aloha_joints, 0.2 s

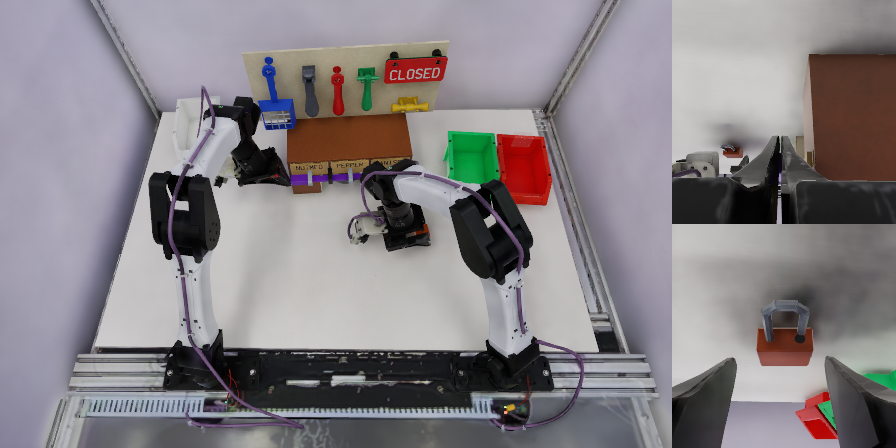R joints 33 121 87 -62 14 -63, 331 -164 27, 3 -25 -97, 99 15 0, 68. L joints -8 126 110 -71 14 -103, 433 168 94, 1 -26 -97, 100 7 -1, 0. Camera -166 14 957, 49 3 -87, 1 -100 -3
[-0.144, 2.195, 1.922, -1.241, 0.248, -1.789, 0.00, 0.584, 2.117, 1.520, -1.082, 0.245, -1.105, 0.81]

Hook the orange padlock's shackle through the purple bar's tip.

[-0.144, 2.195, 1.922, -1.241, 0.248, -1.789, 0.00, 0.573, 2.139, 1.491, -1.026, 0.262, -1.107, 0.81]
